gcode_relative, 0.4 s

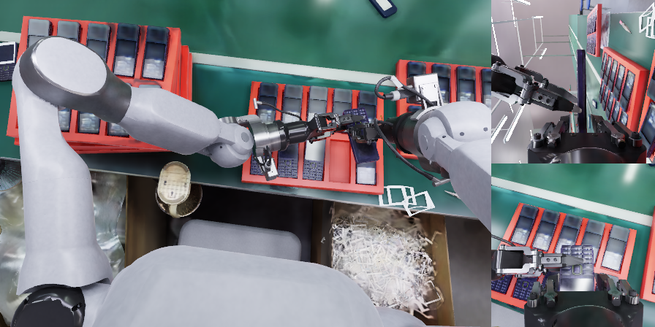R 419 -248 212, 34 20 -92, 34 -94 -7, 53. L 440 -240 201, 34 -94 -6, -2 6 -100, 31. Camera 119 -29 942, 25 3 -97, 13 -99 0

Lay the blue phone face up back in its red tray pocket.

T1 G91 G1 X-0.5 Y-0.7 Z-15.5 A0.0 B-0.2 C-0.2 S12.9
T2 G91 G1 X-19.0 Y50.9 Z3.3 A0.0 B0.0 C0.0 S31.6
